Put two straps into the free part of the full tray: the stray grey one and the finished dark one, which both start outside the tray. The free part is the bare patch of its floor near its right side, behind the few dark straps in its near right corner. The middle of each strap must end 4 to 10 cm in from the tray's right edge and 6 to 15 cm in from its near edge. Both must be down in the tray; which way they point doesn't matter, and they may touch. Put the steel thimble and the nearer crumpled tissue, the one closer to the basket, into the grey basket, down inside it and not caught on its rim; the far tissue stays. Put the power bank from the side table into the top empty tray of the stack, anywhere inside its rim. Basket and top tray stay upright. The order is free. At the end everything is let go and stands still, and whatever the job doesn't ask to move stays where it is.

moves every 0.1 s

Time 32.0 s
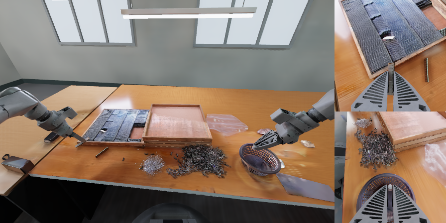C533 R611630370456588520535496593012e633527276 L381650396519591538587502451012e390538292 E500533

L507500506501500499500e503500505
L516501513502500497500e504500507
L525500519503500496500e506500510
L533498525504500496500e507500512
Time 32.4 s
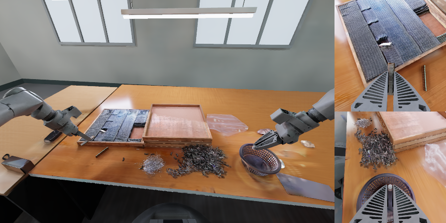C533 R611630370456588520535496593012e633527276 L388650401522589540587500452012e392538294 E500533

L540497529505500496500e509499513
L547496532505500495500e511498515
L551494534505499494500e513497518
L554492535505499493500e514496519
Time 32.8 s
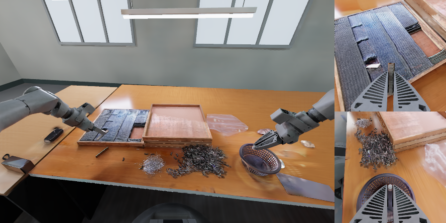C533 R611630370456588520535496593012e633527276 L407649413528584546588496452012e395537300 E500533

L555490534504498494500e515495519
L557488534504497494500e517493520
L559489531503497494500e517491520
L557487529503497495500e518490519
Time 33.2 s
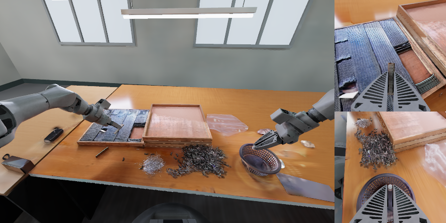C533 R611630370456588520535496593012e633527276 L429646425533580551589491456012e402535307 E500533

L555486526502496496500e519488519
L551487522501495497500e520486518
L548487518500495498500e521485517
L542488515499494499500e521484516
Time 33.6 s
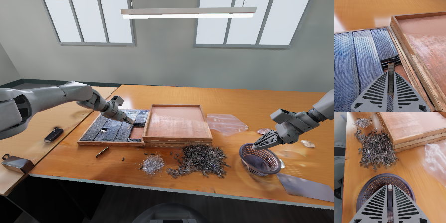C533 R611630370456588520535496593012e633527276 L447644433532578553592487464012e410530314 E500533

L536490510498494500500e521484515
L530492506497494501500e521483513
L524493503496493503500e521482512
L517493500496493504500e520482510
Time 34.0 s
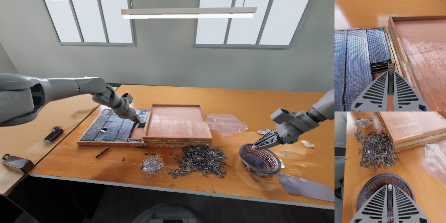C533 R611630370456588520535496593012e633527276 L457643433524582552596487475012e418524319 E500533

L510494497496493505500e518482508
L505493496496493505500e517482507
L503493496496494505500e517483506
L499493495497494505500e516484505
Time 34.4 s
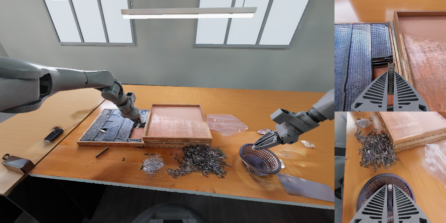C533 R611630370456588520535496593012e633527276 L457643430513587548599493486012e424518322 E500533

L495494494497494506500e514485504
L495491496497495505500e512487503
L496492496497496504500e510490502
L493495495498496504500e508492502
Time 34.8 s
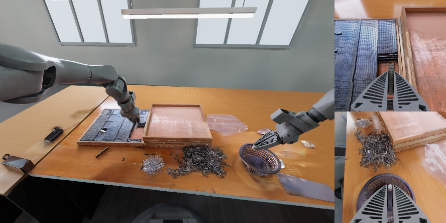C533 R611630370456588520535496593012e633527276 L453642427503589545600499494012e428514323 E500533

L495497496499497503500e506493501
L499496499e504496501
L501497501e502499501
L502498501
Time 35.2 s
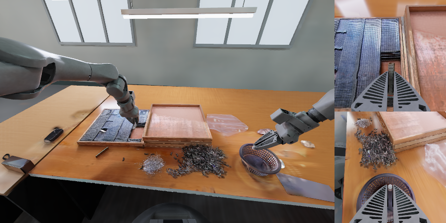C533 R611630370456588520535496593012e633527276 L451641427501590544600501496012e430512323 E500533

hold
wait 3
R496513497500498500500 L503511500499500501500
R491526493500496501500 L504522500
R491534494500496501500 L505530498
